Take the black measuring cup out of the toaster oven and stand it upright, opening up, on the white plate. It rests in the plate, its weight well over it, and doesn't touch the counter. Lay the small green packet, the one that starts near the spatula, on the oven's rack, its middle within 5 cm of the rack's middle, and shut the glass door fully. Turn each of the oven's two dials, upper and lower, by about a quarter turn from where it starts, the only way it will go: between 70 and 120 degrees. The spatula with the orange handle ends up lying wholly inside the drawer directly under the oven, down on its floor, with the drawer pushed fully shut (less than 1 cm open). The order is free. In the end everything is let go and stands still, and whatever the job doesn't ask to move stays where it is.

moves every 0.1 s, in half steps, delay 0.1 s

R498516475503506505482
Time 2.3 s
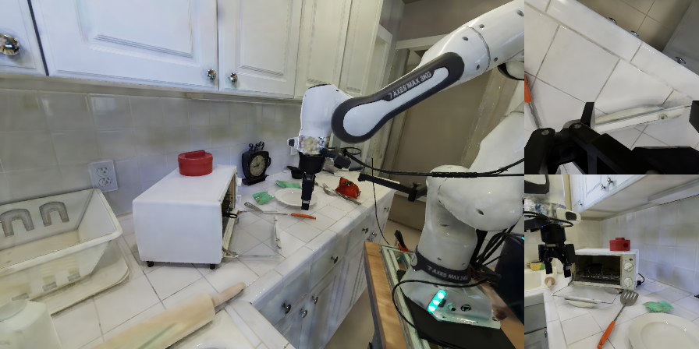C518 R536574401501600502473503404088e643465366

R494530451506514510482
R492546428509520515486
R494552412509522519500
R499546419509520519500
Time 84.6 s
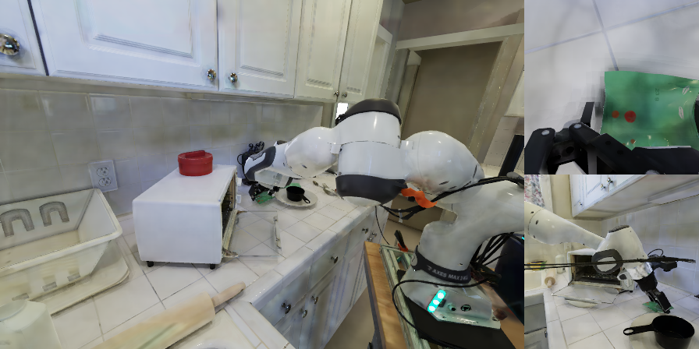C518 R502611488477587544589500546088e552519355

hold
R501498498500500500460
R502498499500500500460
R501498498500500500460
R501498498500500500460
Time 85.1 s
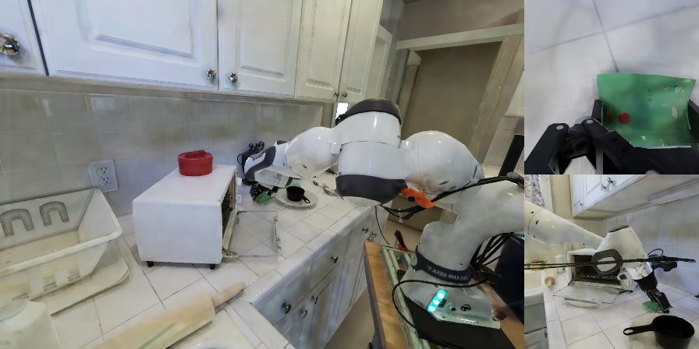C518 R502610488477587544589500546069e552519355

R501500496498500499460
R501502496498500499460
R501502496498500499460
R501502496
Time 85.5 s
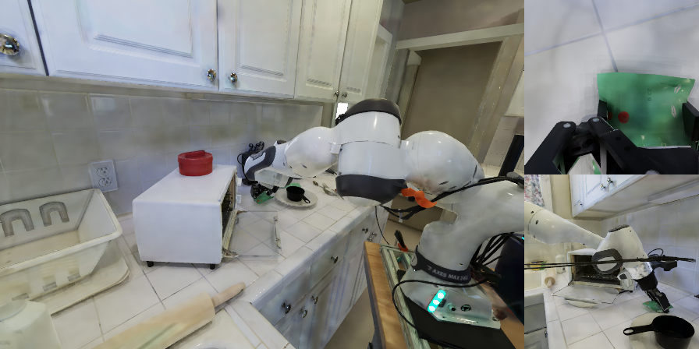C518 R502610488477586545589500546065e552519355

R501502496
R501502496
R501502496
R493496496
R485490496
R485482496
R488474497
R496446499
R500422500
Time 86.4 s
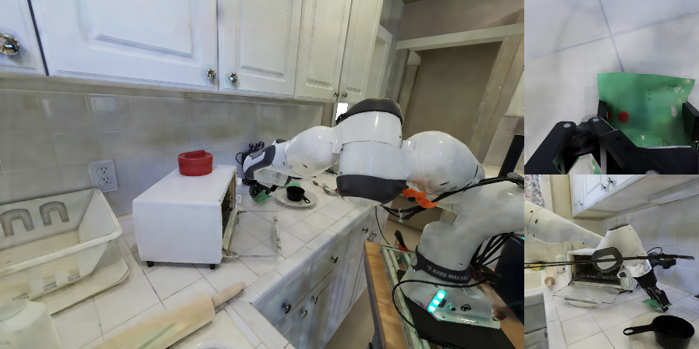C518 R500608488476586545588500547065e553518354

R502390499
R506368493e526454474
R509402490496504501490e522460479
R513444489494504500490
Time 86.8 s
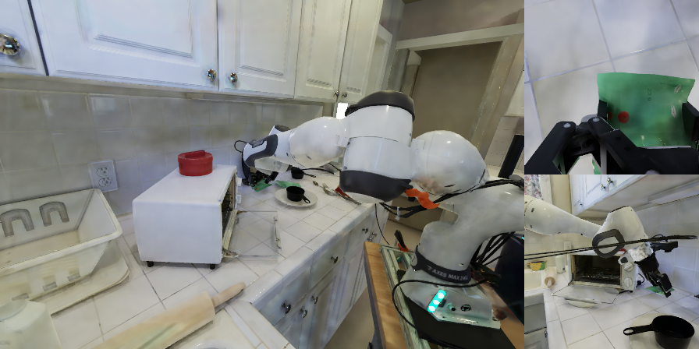C518 R499592489477586546588498548065e554516352

R515486490494504500490
R517506492494504498490
R516508494494504498490
R512506493496504499490
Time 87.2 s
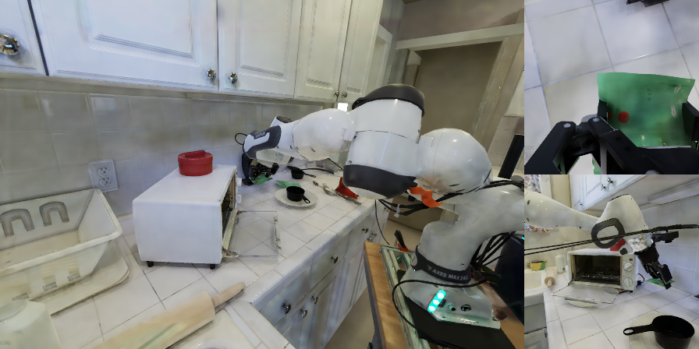C518 R499587489476586545588499548065e556513351

R508504494
R504502493
R502500494
hold
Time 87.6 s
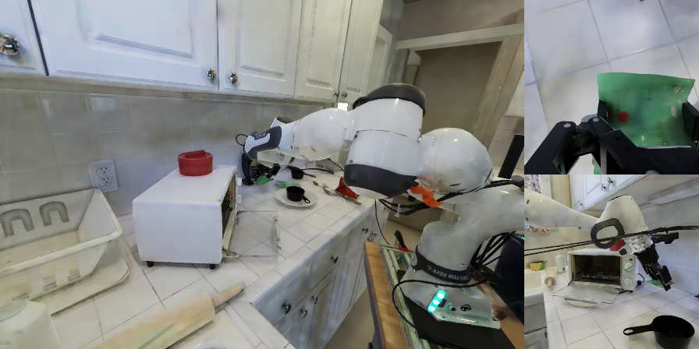C518 R500588488477586545589499546065e556513350

hold
hold
hold
hold
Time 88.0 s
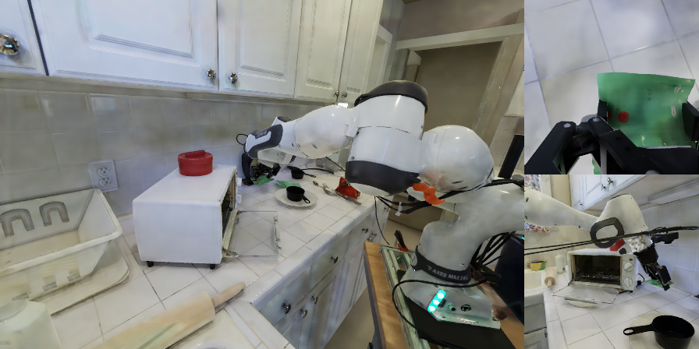C518 R500588487477587544589500546065e557512350

R499500504
R499500504
R499500504
R499498504
R500496485505488503490
R498494467508478508490
R497492439511464513490
R497490418509456519490
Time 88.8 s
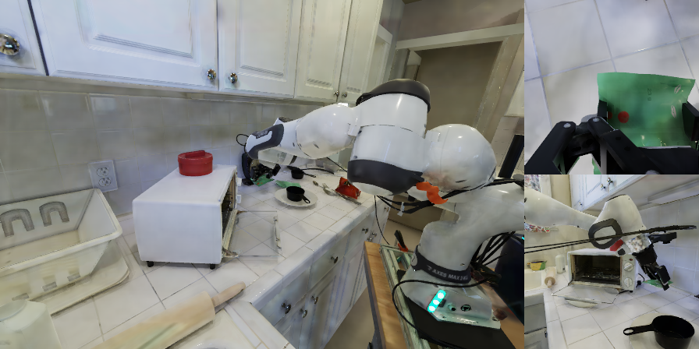C518 R500587486474585545586500551065e558510349

R498488406511450521490
R500486405511448521490
R504484406510448523490
R504480408510448523490
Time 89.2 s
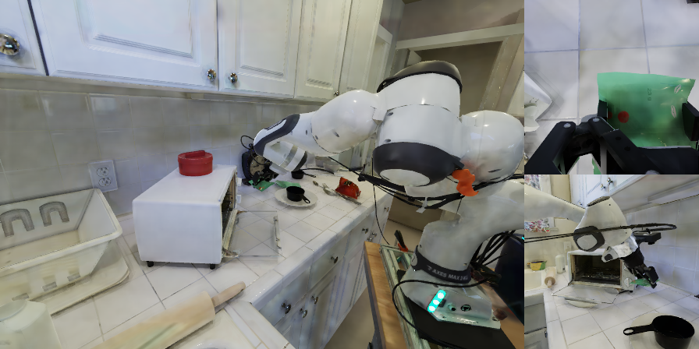C518 R499587473456580542571502570065e565502342

R505478410512448524490
R501476409512448524490
R497478408512446524490
R495476408512446524490
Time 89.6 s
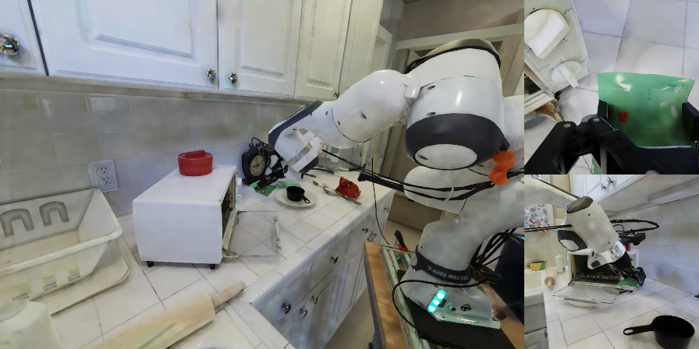C518 R499586460440573534552503586065e574494338

R489476406512448526490
R484474403514450526490
R485474424510462523490
R476476425510468523490
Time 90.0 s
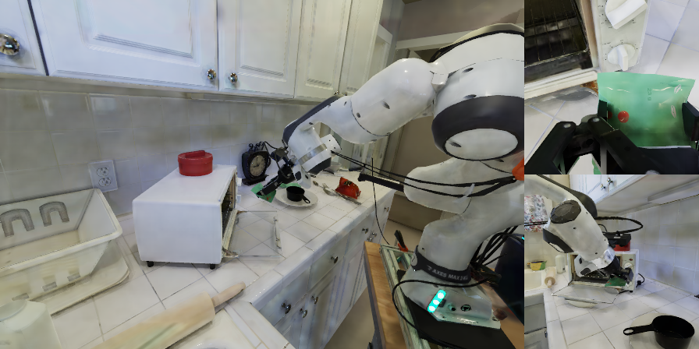C518 R499585446427565520529503596065e581490335

R468476423508472525490
R460476415509472527490
R468476434508480523490
R465476435507484520490
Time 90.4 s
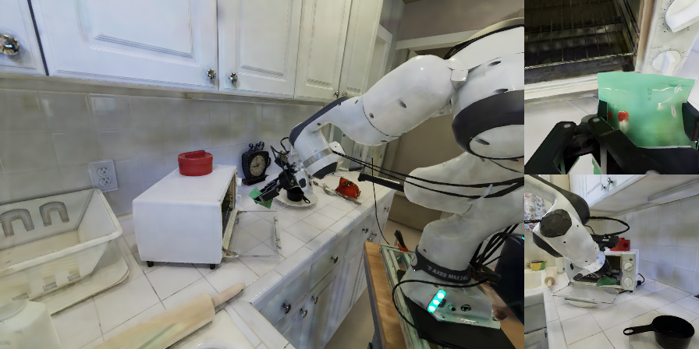C518 R495585434420558511516502599065e585489332

R460476432507484522490
R452478423506484524490
R462482438507488520490e517508475
R453486442508488519490e508512479
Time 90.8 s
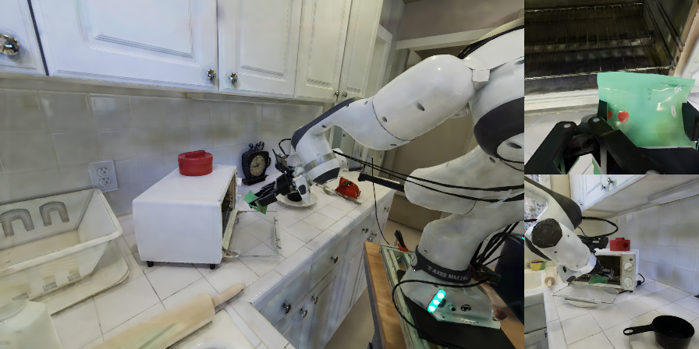C518 R490584424415552506509502600065e588489328

R442486445507490520490
R428486442505490522490
R437482457505492520490
R422482473506492516490
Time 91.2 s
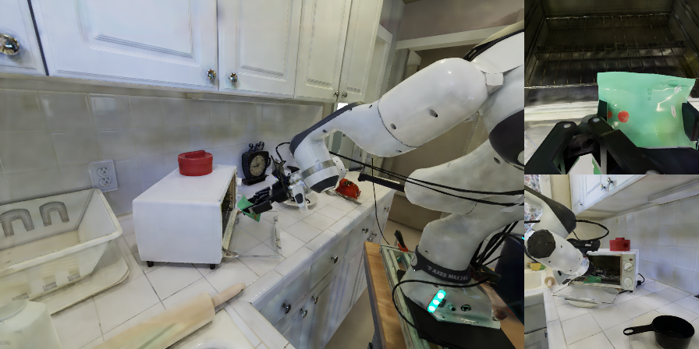C518 R484586414412547503505502600065e589490326

R410482489507494514490
R393484499507496514490
R409486509507498512490
R407492515508500508490e445542506
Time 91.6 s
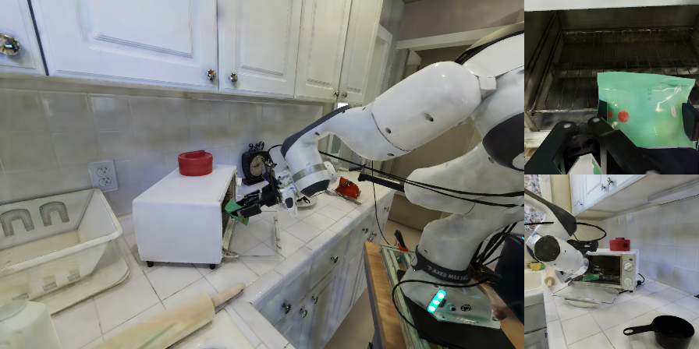C518 R474585409410543500501503600065e586491327

R405496516508502508490e445546506
R401498515508502508490
R411498516509502506490
R421502518509502504490
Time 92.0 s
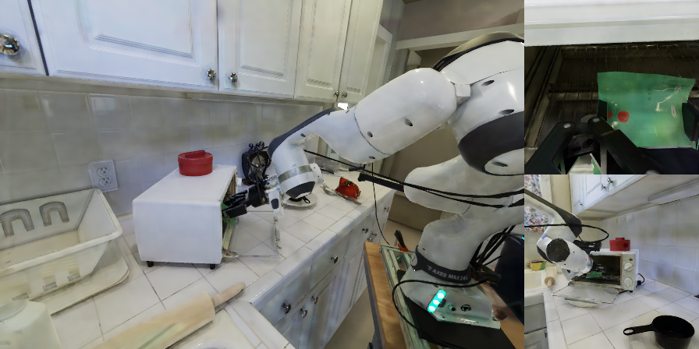C518 R463585408409541499500503600065e580494330

R431502519507504504490
R438504517505504505490
R444504516505504505490
R455504515503504503490e471532501
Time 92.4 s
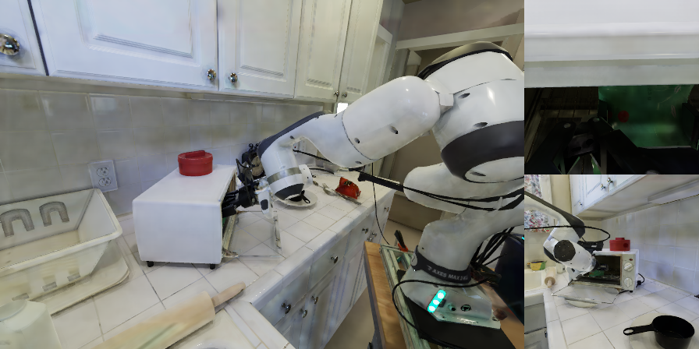C518 R456586409408540499500502600065e576497331

R461506517503504503490e472528503
R463506515
R465510516
R465512514
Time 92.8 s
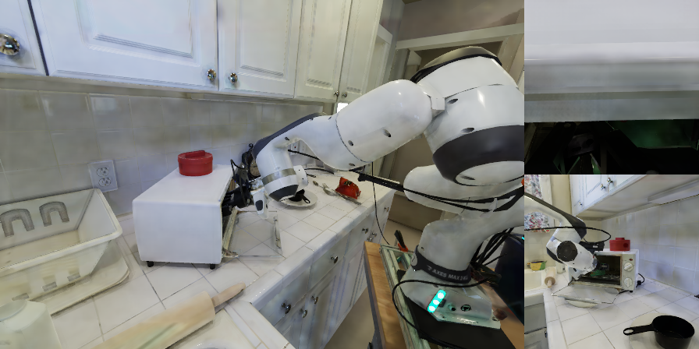C518 R452586409408540500500501600065e574499332

R467514514
R472514513
R476514512
R480514513e482526497
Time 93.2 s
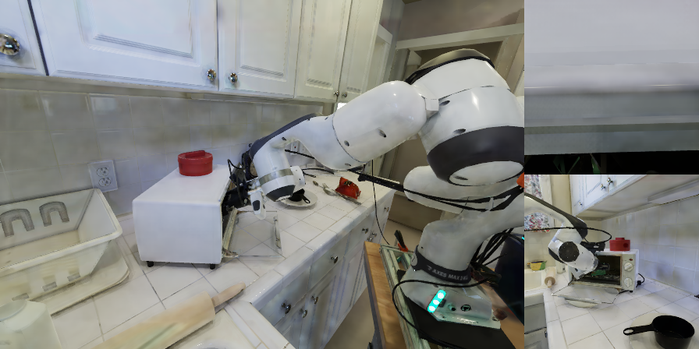C518 R450586409408539500501502600065e573499333

R482512512e482524497
R485514510
R492514508
R498514506
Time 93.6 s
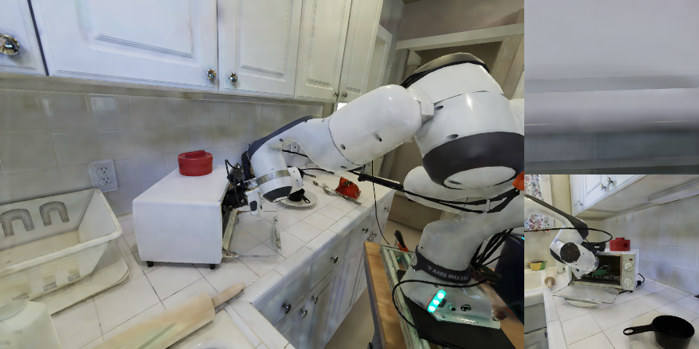C518 R448586410407538501502501600065e572501333

R503512505
R505510503
R505508503
R507506504
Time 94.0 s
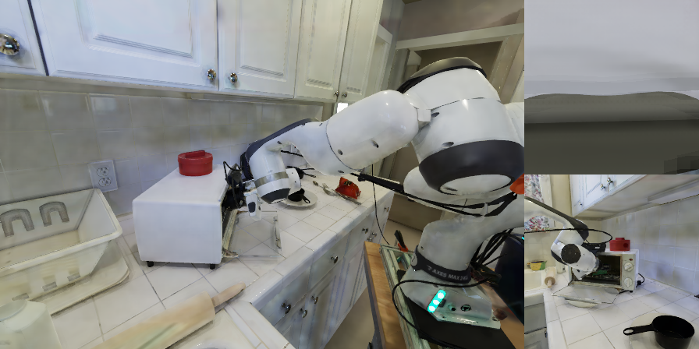C518 R447587410407538501502500600065e571502332

R508506502
R508506502
R508506502
R508506502
R508506502
R508506502
R508506502
R518502503501500498523
R526498503501500498523
R557492503501502496523
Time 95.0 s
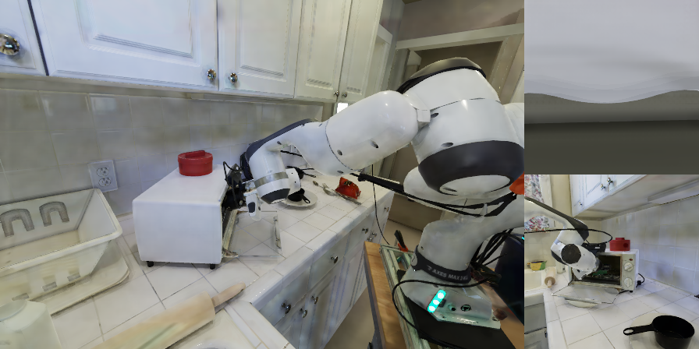C518 R447588411408538502502500600069e571503332

R581480500501500498515
R576466493500498500505
R587456486
R596456482495496503500
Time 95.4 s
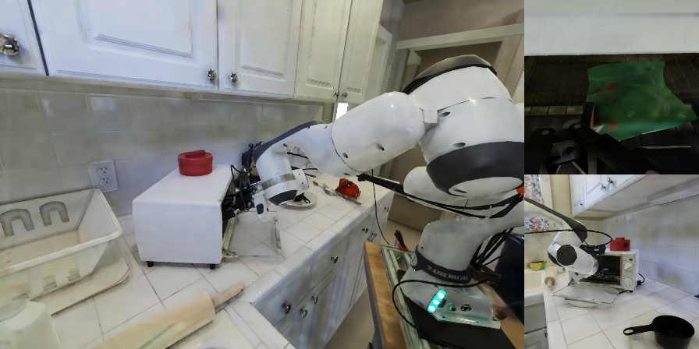C518 R455590414409541506505498600088e573501330

R606458480495494503500e583402522
R589462478493492504500e571410529
R590466478493492504500
R596470482491492504500
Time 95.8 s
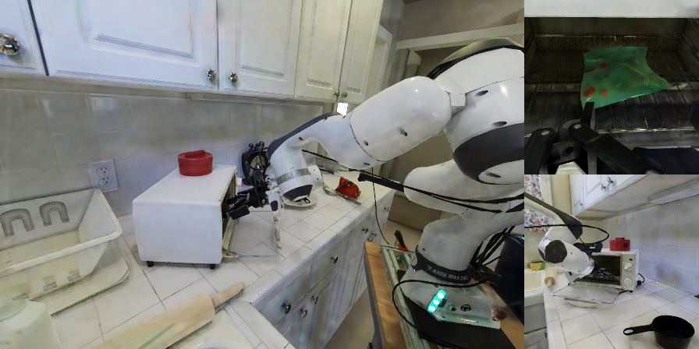C518 R467587415410543508507496600088e580496328

R605472484491492504500
R586478481491490504500
R587484484491490504500
R591486491491490502500
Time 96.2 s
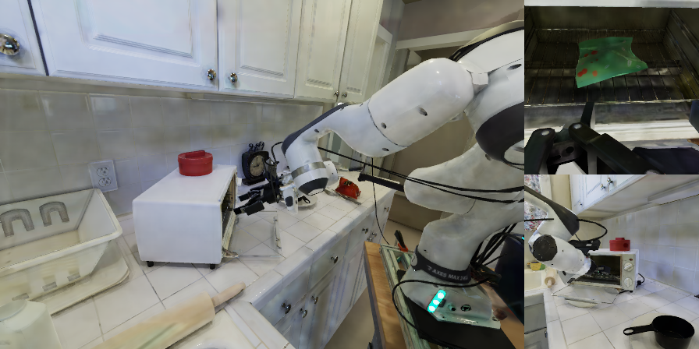C518 R478584417410543509508496600088e587489329

R596488496491492502500
R583492493489492501500
R575496489489492503500e551450534
R566500486489490503500
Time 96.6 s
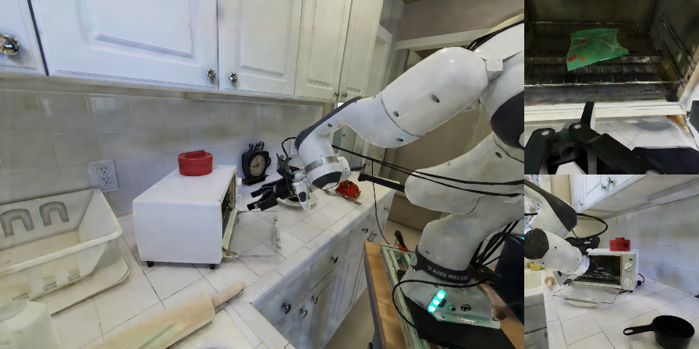C518 R489582421411544510509495600088e592485330

R560502485491490502500
R554504483491490502500
R549506480491490502500
R543508476489490501500
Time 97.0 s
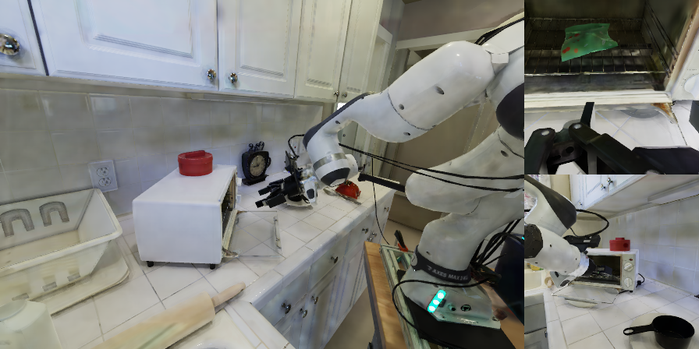C518 R496580423411544510509496599088e595483331

R540508475489492501500
R535508476489492503500
R535510476489492503500
R535510476489490501500
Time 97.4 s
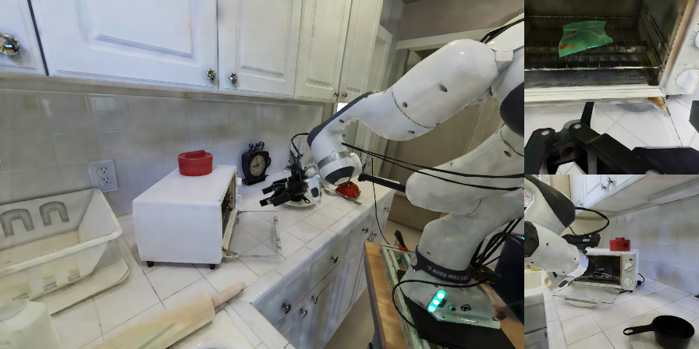C518 R499580425411544510509496599088e596482331

R531510475491490502500
R526510472491490502500
R521512468491492504500e522474526
R519514468491492502500e522474526
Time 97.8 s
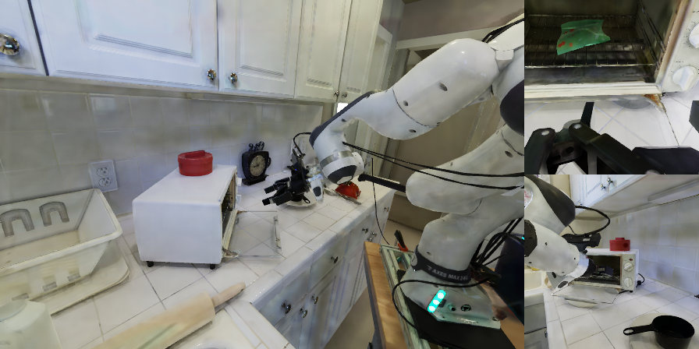C518 R501579425411545510509496599088e597482331

R518514470489492501500
R518514472489492501500
R516512477491492502500
R510508484493494502500
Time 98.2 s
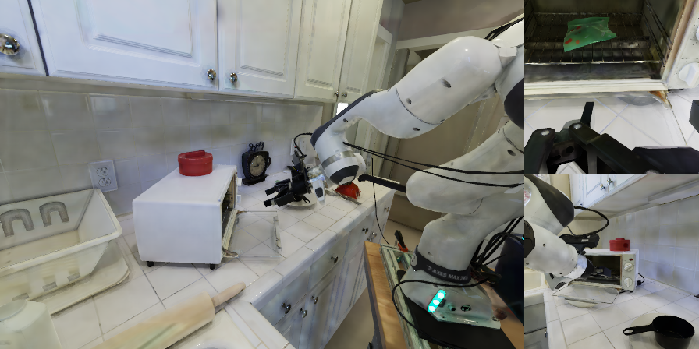C518 R502580423411545507507498600088e599480332

R504504491
R499500496
hold
hold
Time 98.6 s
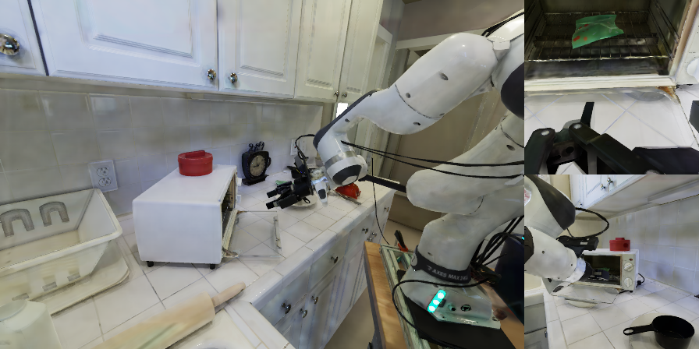C518 R503581421410544504505501600088e600478336

R498498501
R498498501
R499498504
R499496504
R499498504
R499498504
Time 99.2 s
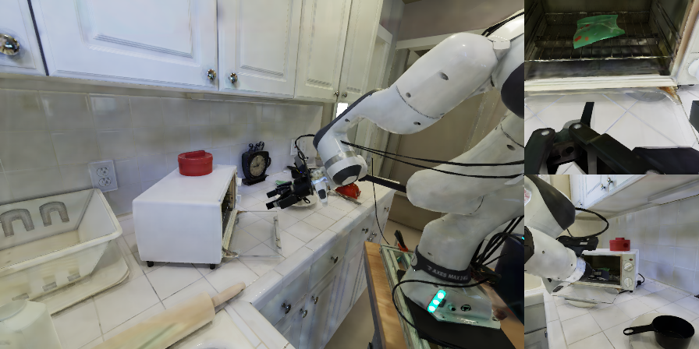C518 R503581421410544504505501600088e600478336

hold
hold
hold
hold
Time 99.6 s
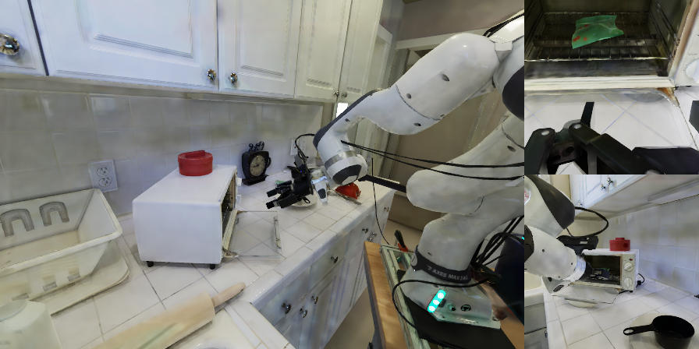C518 R503581422410544504505499600088e600478335

hold
hold
R521514514498500493460
R544526530499500487460
R547526533499500487460
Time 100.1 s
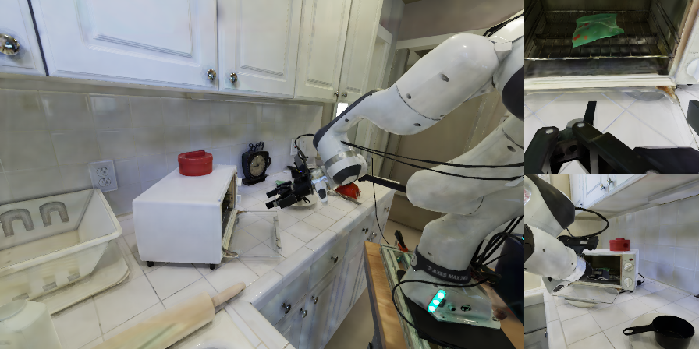C518 R504582422411546504504500600079e600478335

R561530543498500485460
R569534545498498483460
R578538549497498481460
R559526536497498487460
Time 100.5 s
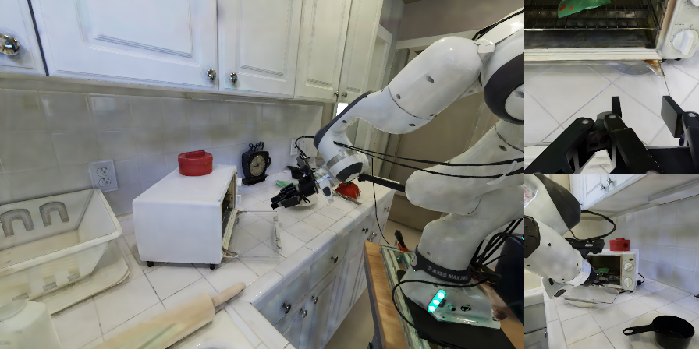C518 R512587428416554504503499600038e597478337

R553534533497498489467e492480556
R552544530497498489477e489476572
R557556534497496489487
R543574532498496493500
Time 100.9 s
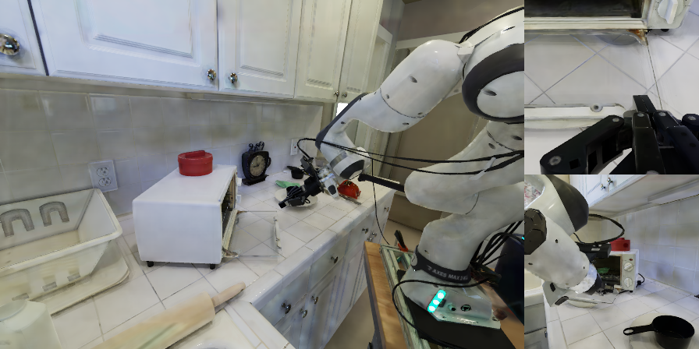C518 R521592434421561503503500600001e593478342

R523586529
R504564518
R474540514502498507500
R451520512504498509500
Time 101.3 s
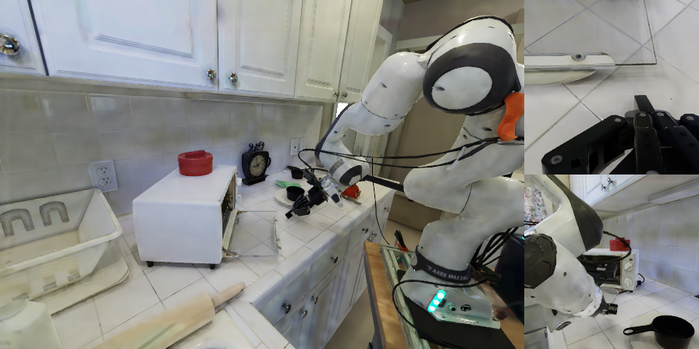C518 R528605437425566500502502600000e587477355

R438510508506500508500
R436504508507500506500
R442484509507500506500
R451468514509500506500
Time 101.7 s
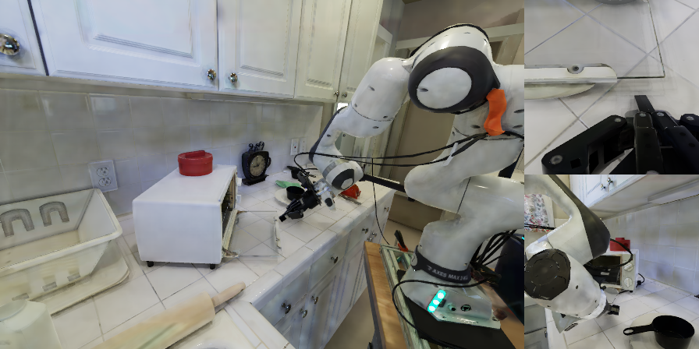C518 R521608437423564499501503600000e584477360

R458450518508502510500
R461438515505504512500
R452414510505504520500
R436390508503504528500
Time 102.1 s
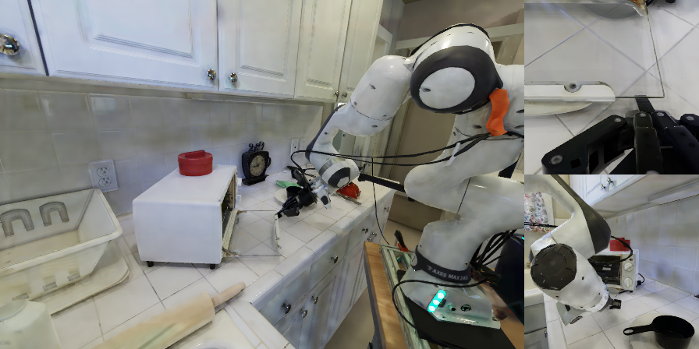C518 R517604438422563500500501600000e585477359

R414368506502502533500
R398356504501502537500
R414386504500504531500
R403394506498502531500
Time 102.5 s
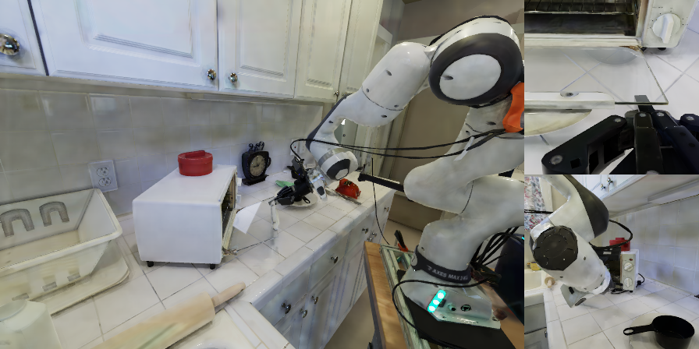C518 R508590438416554500500499600000e591474357

R393400507499502529500
R382408510499498529500
R380420510499494527500
R392436511498492522500
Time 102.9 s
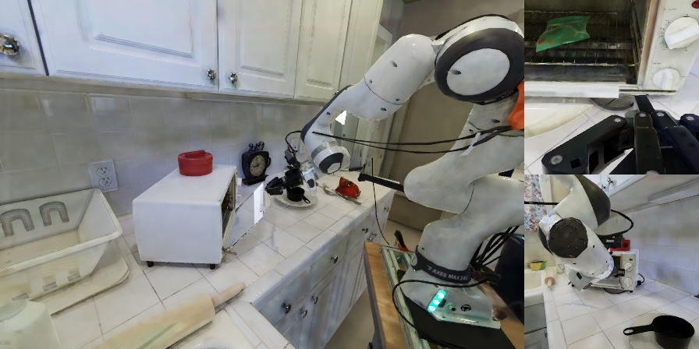C518 R496580438411546499498500600000e593473358

R406448512499492520500
R420454514499492520500
R430460513499494518500
R441464513500496516500
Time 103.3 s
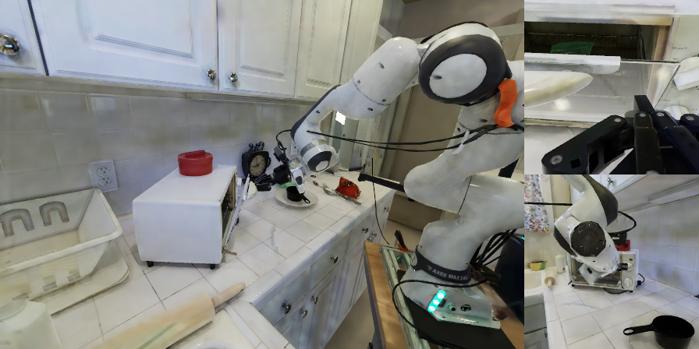C518 R485577438409541493493501600000e589474362

R451468514501498513500
R455470513503500511500
R457472514504502509500
R455474513504502509500
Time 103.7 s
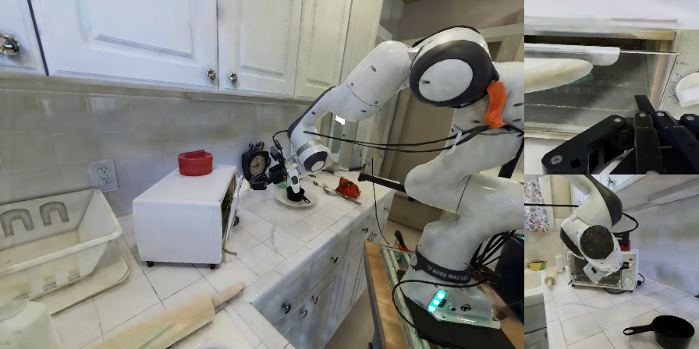C518 R481576438408538490490502600000e586476364

R455476513502502509500
R455476513502502509500
R463476513502502507500
R470476513504502507500
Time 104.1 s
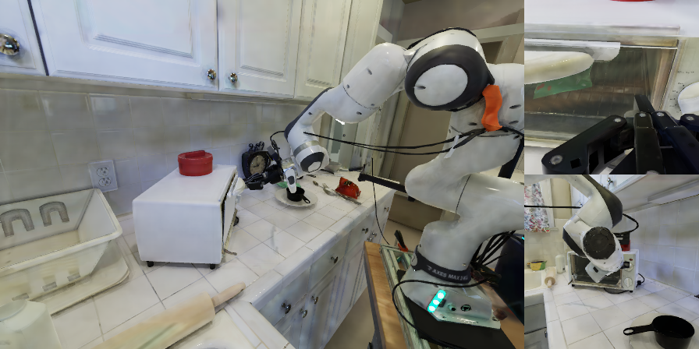C518 R478576438408537490490502599000e584477363

R474476514504502507500
R478476513504502507500
R478476513502504509500
R478474513502504509500
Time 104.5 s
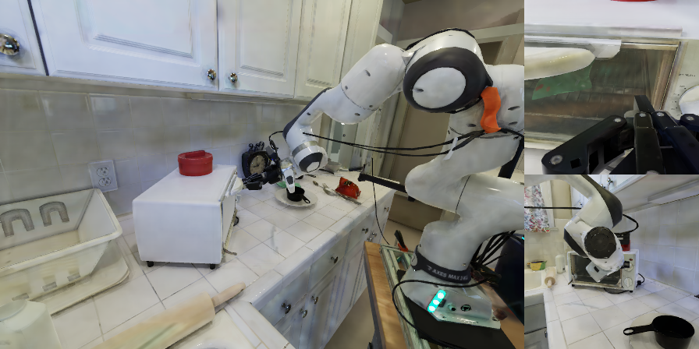C518 R477576438408537490490501599000e583478363

R480476511502502507500
R487480511503502505500
R490484508
R490484508
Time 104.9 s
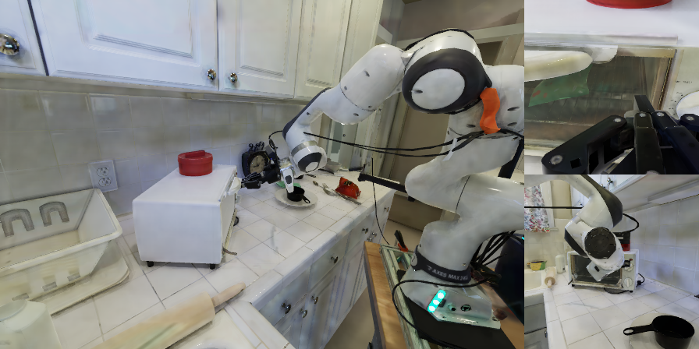C518 R476575439407536491491501600000e583478362

R490484508
R490484508
R490484508
R490484508
R490484508
R490484508
R490484508
R490484508
R516474510503500505535
R542466513503500505535
R552468524516500510531
R557480525526498513521
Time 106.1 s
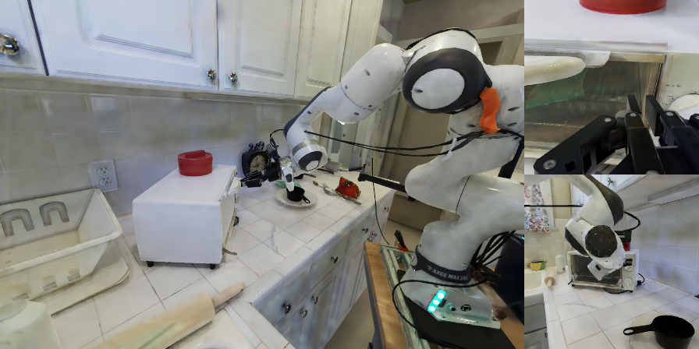C518 R477572441407535493492500600018e583478362

R556500523533496515512
R547512525537498518500
R540518529541498519500
R536522534543498517500
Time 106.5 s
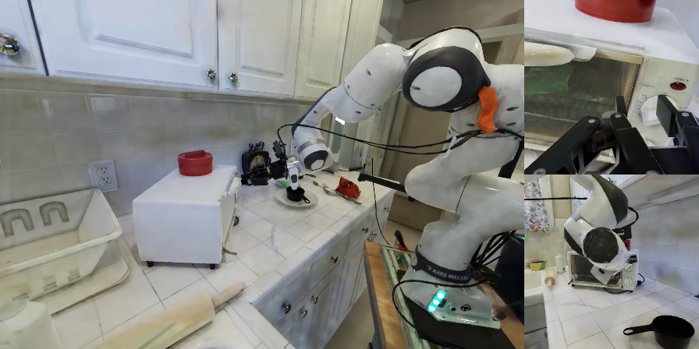C518 R481570446404528496491483598034e583477363

R534528536543498516500
R532530537545500516500
R525526523578492510500
R522522512613484503500
